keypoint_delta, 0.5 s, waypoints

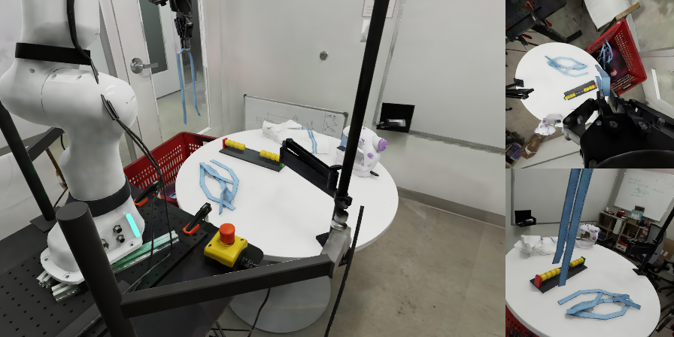R -248 203 1162, -1 100 0, -53 -1 85, 20. Camera 687, 0 54 84, 100 0 0

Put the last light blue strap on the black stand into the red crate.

R382637604492499517512500484
